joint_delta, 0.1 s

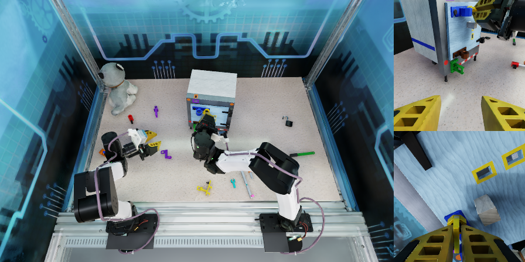R joints 56 114 62 54 64 116, 388 4 206, 99 -14 0, 6 46 -88, 4. L joints 13 82 22 38 70 20, 308 212 149, 51 -85 -14, -85 -52 1, 38. Camera -151 34 984, 51 1 -86, 0 -100 -1

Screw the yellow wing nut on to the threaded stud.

R497488479506477497496 L500500500500500500499
